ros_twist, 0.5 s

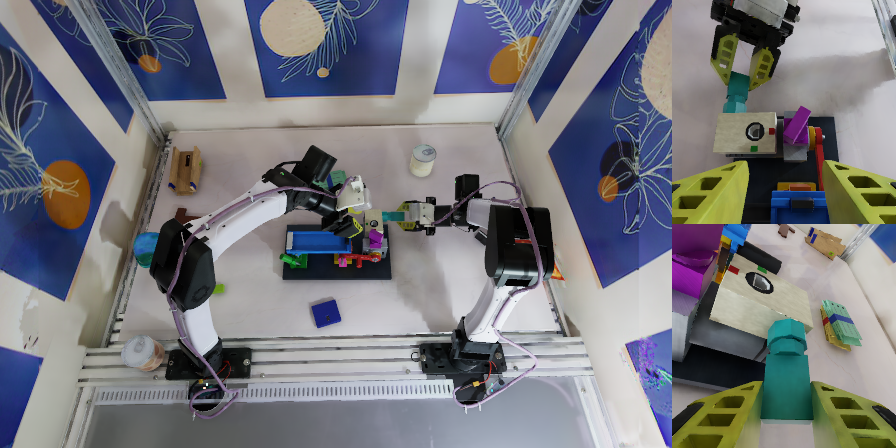R 357 -185 86, 23 90 -36, 86 -2 51, 26. L 293 -62 179, -2 -72 -69, -100 2 1, 44. Camera -169 -15 949, 51 1 -86, -2 -100 -2

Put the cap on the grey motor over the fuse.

right_twist: {linear: {x: 0.010, y: -0.008, z: 0.001}, angular: {x: -0.03, y: -0.05, z: -0.02}}
right_gripper: {position: 0.000}
left_twist: {linear: {x: 0.000, y: 0.000, z: 0.000}, angular: {x: 0.00, y: 0.00, z: 0.00}}
left_gripper: {position: 0.045}
